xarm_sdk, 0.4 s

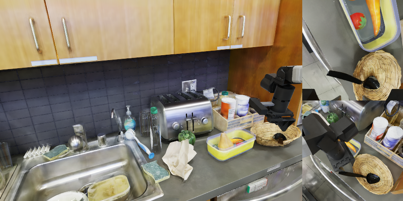R 435 -142 149, 18 -6 -98, 91 -36 19, 41. Camera -3 607 532, 89 -32 -33, -36 -93 -6
arm.set_servo_cartesian([435.3, -141.7, 148.5, 169.0, -0.4, 68.8])
arm.set_gripper_position(471)

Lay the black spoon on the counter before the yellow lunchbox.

arm.set_servo_cartesian([422.6, -138.0, 136.7, 175.5, -8.4, 11.2])
arm.set_gripper_position(465)
